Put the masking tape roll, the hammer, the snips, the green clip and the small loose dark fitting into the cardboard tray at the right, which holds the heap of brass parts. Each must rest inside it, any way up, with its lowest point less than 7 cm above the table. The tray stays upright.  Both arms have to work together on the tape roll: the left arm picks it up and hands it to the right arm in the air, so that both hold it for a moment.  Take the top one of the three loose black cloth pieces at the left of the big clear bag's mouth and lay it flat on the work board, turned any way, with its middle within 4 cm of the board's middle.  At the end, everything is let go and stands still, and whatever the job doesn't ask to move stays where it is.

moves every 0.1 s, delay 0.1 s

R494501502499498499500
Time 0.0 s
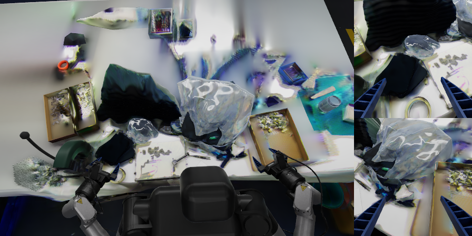C569 R616778307464559573590501543102e617732196 L409779297525557578595501469102e434757196

R488503503498495498500
R473505507497489495500
R461508510495485493500
R445510512493479491500
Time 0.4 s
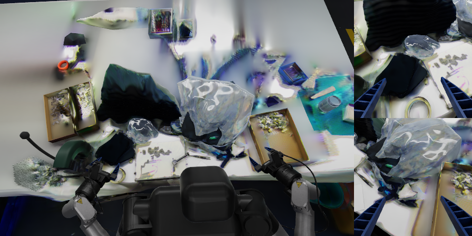C569 R607780310460565565584497554102e622730202 L409779297525557578595501469102e434757196

R437512513492475489500
R431512512493473488500
R430512510493473487500
R430512506494472487500
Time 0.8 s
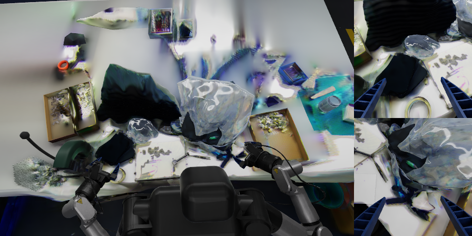C569 R582786314454579542560493580102e634726224 L409779297525557578595501469102e434757196

R432512505495472487500
R432512503495473486460
R431512503496472485460
R425512502497470484460e450533606
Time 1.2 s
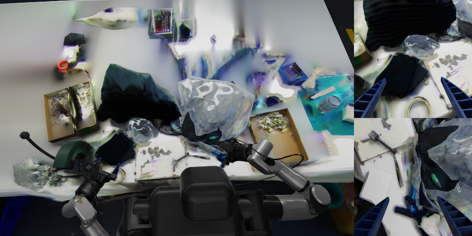C569 R558792314459589520528492596070e632728260 L409779297525557578595501469102e434757196

R420511500497469484479e432526605
R421511497499469483492e420512596
R424510494500471485500
R431511490500473485500
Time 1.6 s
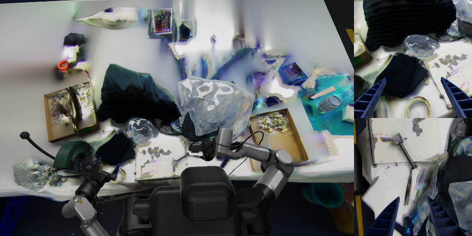C569 R528797312475597503487494599050e606734293 L409779297525557578595501469102e434757196

R435512488501474485500e408471549
R440515488502476486500
R444519488503478486500
R460530489502485490500e433495500
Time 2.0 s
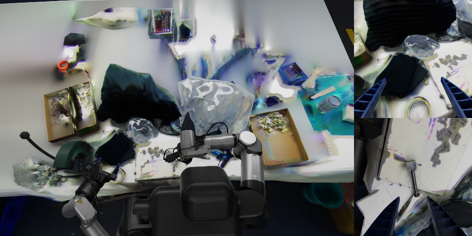C569 R503804306494600499453498588050e573729307 L409779297525557578595501469102e434757196

R475537493501490494500
R492532499500496496500
R496522498
R500511500e495494501
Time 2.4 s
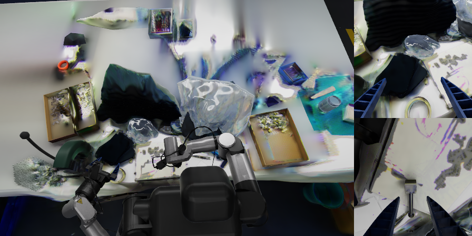C569 R496816304500600500446500584050e558729306 L409779297525557578595501469102e434757196

R501504499e497490503
R502500504
R501500502
hold
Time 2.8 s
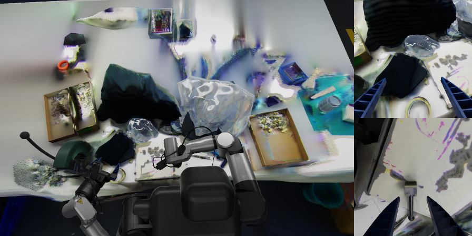C569 R496817304500600500446500584050e557728306 L409779297525557578595501469102e434757196

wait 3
R500506498
R500512495
R501518495500501500500
R501520496e493497499
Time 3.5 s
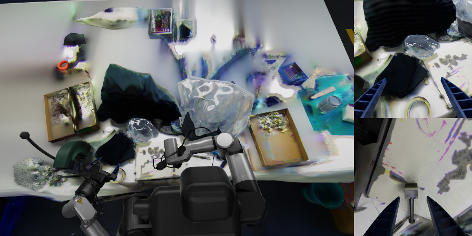C569 R496820303499600500447500584050e556729305 L409779297525557578595501469102e434757196

R501517498e492492501
R501511502
R501506501501500499460
R500502499500500500460
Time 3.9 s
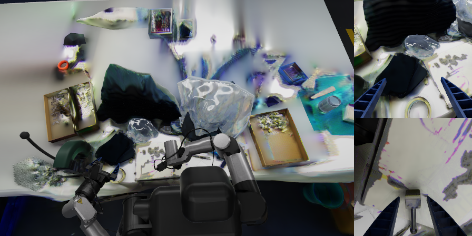C569 R496825303500600500447500585037e555728305 L409779297525557578595501469102e434757196

R500501500500500500464
R500500500500500500475
R500500500500500500475
R500500500500500500475
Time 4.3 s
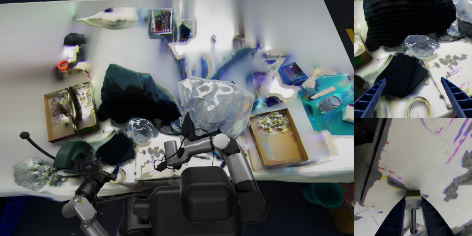C569 R496826303500600500447500585027e555727305 L409779297525557578595501469102e434757196

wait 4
R500493500
R500486500
R501468501
R503453501500499500490
R514450505501495501490e517456513
